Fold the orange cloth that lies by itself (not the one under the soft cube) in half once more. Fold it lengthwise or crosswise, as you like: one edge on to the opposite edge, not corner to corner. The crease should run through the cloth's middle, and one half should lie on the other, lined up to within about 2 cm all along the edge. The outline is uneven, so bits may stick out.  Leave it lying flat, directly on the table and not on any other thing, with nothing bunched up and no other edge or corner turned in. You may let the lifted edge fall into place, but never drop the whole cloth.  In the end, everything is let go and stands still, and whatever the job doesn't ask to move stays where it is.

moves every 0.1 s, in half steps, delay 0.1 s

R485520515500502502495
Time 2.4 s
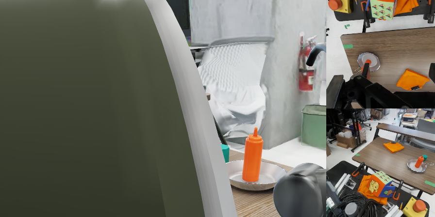C513 R552493404502596527419517444088e638421304

R470540532502506504495
R457560546502508504500
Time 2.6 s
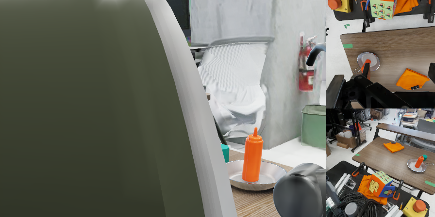C513 R550494405501596527419516444083e637420305

R464556544500508502500
R461560548500508500495
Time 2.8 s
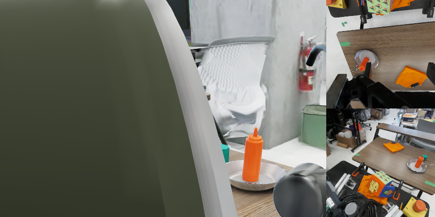C513 R547499408499596527418515445083e634417308

R457560554502510502495
R453562560504510502500
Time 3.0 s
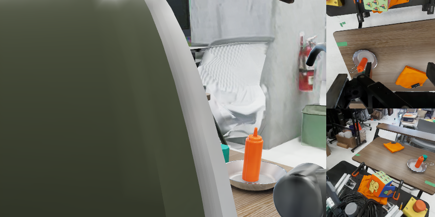C513 R544503411499596527416514447078e629414312

R461552550504508500500
R461552552502508500495
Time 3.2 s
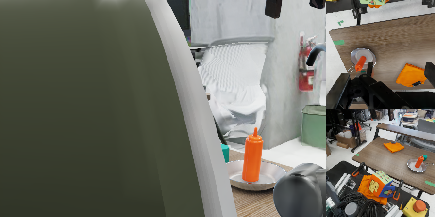C513 R542507413498596528416513448078e626412315

R455552556502510502495
R450556563504510502500
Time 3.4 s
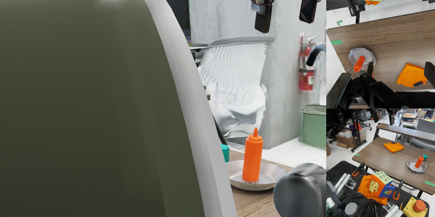C513 R538512417498596528414512450073e620409320

R457548556502508500500
R455552556502508500500
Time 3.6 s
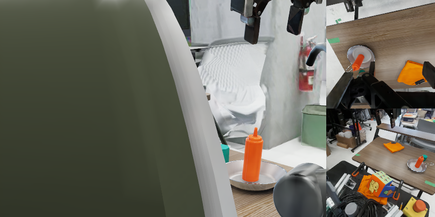C513 R536516420498596529413512452073e615407325

R449554557502510502500
R444560563502510504500
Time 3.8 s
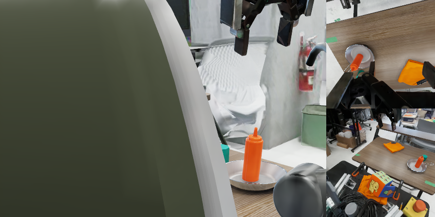C513 R533519423498596529412512453073e612406329

R453550554502508504500
R451554555502508504491
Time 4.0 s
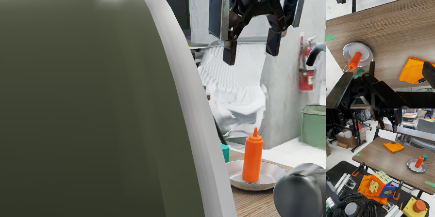C513 R530523426497595530411511455073e607405335

R449556557502508504491
R445562561502510504493
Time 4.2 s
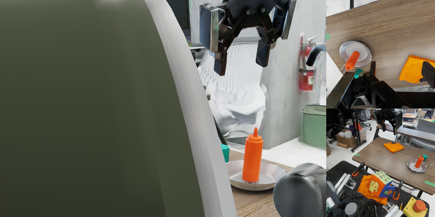C513 R527527429497595530410511457068e603405341

R451552551500508504500
R447556553500508504495
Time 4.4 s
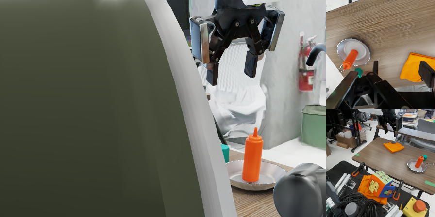C513 R524531433497595531410510459064e600406348

R445558557502508506495
R441562561502508506500
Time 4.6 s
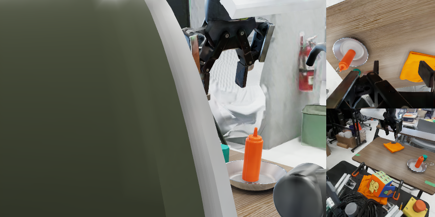C513 R521535436497595531409510460061e597407355

R449554551500508506500
R449558555500508506495
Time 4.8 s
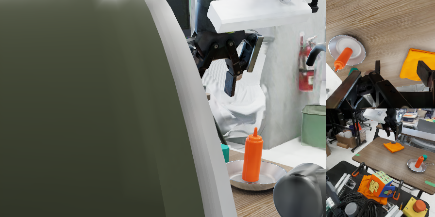C513 R517540440496595532408509462059e593409363

R447560561502508506495
R444566565504510506500
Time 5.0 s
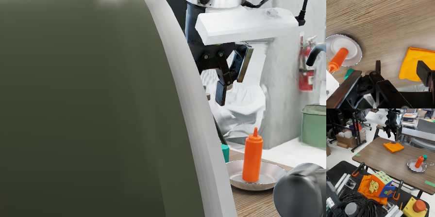C513 R515543442496595532407508464056e591411368

R451556553502508506500
R447560553502508506500
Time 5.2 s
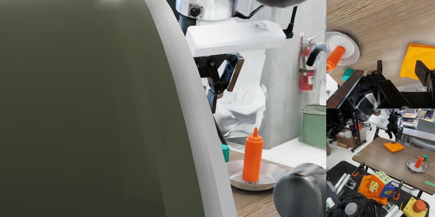C513 R512547446495594533406507466054e589414374

R443560555502508506500
R441564561504508506500
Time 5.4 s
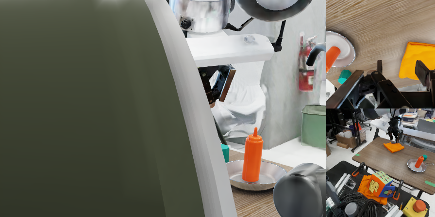C513 R508553450494594533405505468054e586418381

R449556551504506504500
R447560553504506504491
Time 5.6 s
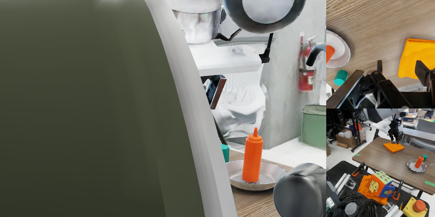C513 R505557454494594533405504470054e583421385

R445562557504508504491
R443564561504508506493
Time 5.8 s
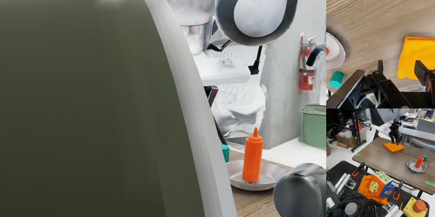C513 R502561456494594533404504472044e580425389

R449556555504506506500
R455554552504506504495
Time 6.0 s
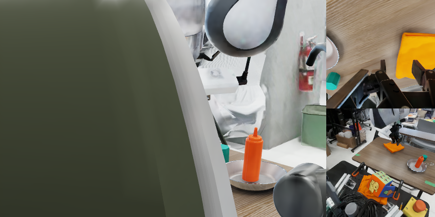C513 R499564459493594534404503473045e577428391

R459548546504506504495
R464540542506504504500
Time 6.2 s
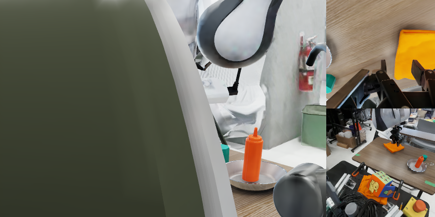C513 R497568462493594534403502475041e575432394

R466534536506504502500
R472528533
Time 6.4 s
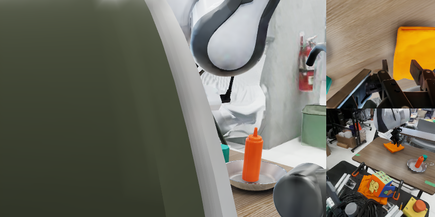C513 R494571464492594534403501476039e573435396

R477522527
R481518525504502502500
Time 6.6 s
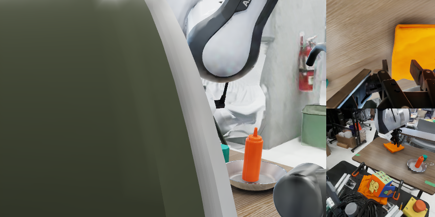C513 R493573466492594535403501476039e571438397

R485518523
R487516521
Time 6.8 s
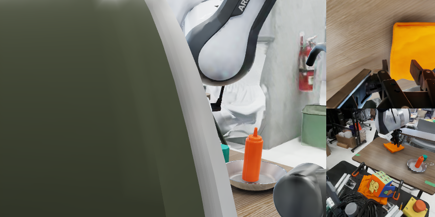C513 R491574467492593535403500477039e570440398

R487518521
R487514517504502500500
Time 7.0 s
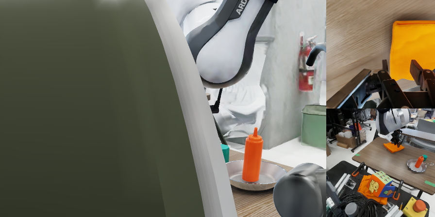C513 R491575468492593535403500477039e570441399

R489510515
R491506512
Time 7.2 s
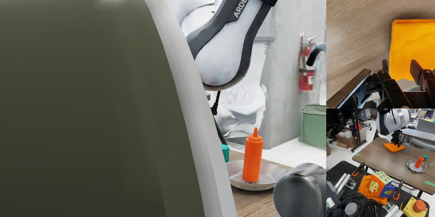C513 R490576469492593535403500477039e570442399

R495504510
R498502508
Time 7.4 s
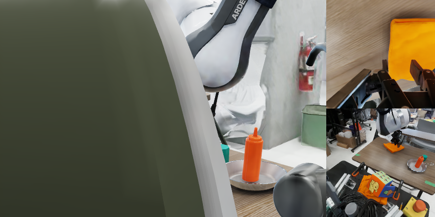C513 R490576469491593535403500477039e569442399

R500502508
R500502506
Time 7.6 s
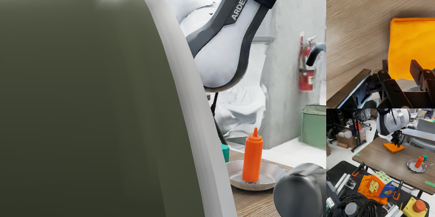C513 R489576469492593535403500478039e569442399

R498502504
hold
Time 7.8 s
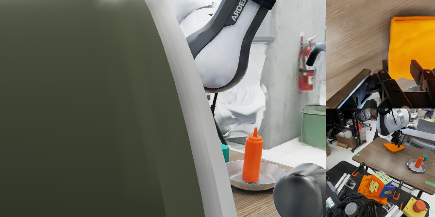C513 R489576470492593536403500478039e569442399

hold
hold
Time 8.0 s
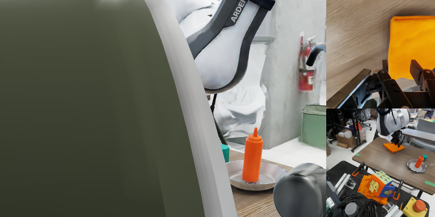C513 R489576470492593536403500478039e568443399

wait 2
R503520516
R502538528500498500500
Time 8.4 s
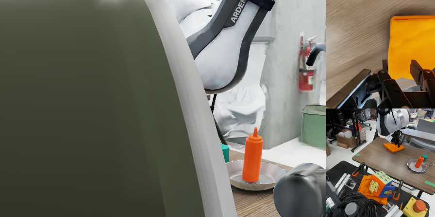C513 R489577470492593537402500478039e568443399

R502546534
R496550530
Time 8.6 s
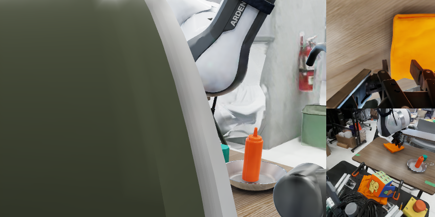C513 R490579473493593537402501478039e568445401

R491546522
R489540515500494502500
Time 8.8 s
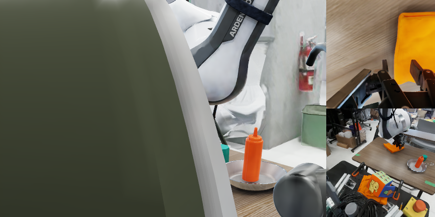C513 R491583474493593537402501479039e567448402

R489532513500494502500
R491524512
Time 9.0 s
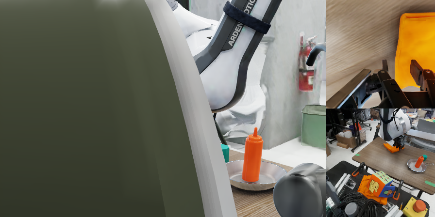C513 R490586475492593537402501478039e566451403

R492520508
R494518506
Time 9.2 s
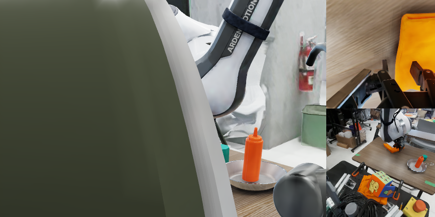C513 R490587476492593537402500478039e566452404

R494520504
R496524500
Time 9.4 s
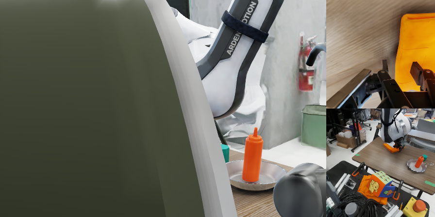C513 R489588476492593537403500478039e565453404

R498524500498496500461
R498520498498498500461
